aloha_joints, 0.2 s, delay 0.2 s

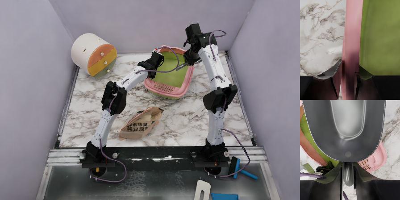R joints 15 122 141 -84 17 72, 454 -201 247, 44 -18 -88, -80 -52 -30, 17. L joints -36 138 122 -37 -25 -7, 512 28 86, 70 4 -71, -23 -93 -28, 21. Camera -175 10 951, 49 1 -87, -1 -100 -2
[-0.625, 2.400, 2.132, -0.651, -0.445, -0.129, 0.23, 0.258, 2.131, 2.462, -1.467, 0.290, 1.254, 0.18]

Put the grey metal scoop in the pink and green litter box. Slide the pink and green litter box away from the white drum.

[-0.631, 2.408, 2.171, -0.716, -0.428, -0.125, 0.66, 0.258, 2.131, 2.462, -1.471, 0.290, 1.254, 0.00]
